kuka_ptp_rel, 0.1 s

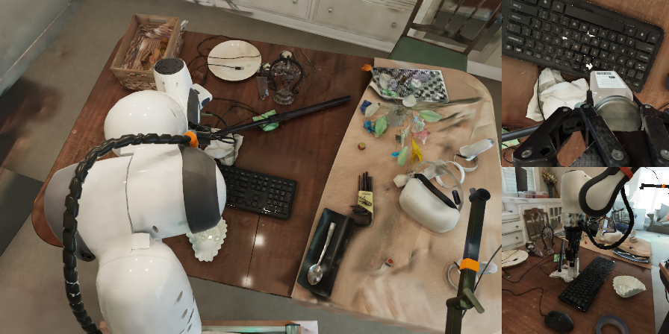R joints 6 25 1 -115 0 140 4, 597 73 143, -3 0 -100, -4 100 1, 44. Camera 52 -120 1071, 45 0 -89, 1 -100 0

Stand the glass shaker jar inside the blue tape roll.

PTP_REL {A1 3.48, A2 -2.23, A3 0.87, A4 -4.33, A5 -0.55, A6 2.24, A7 0.20}
GRIP(4.6)
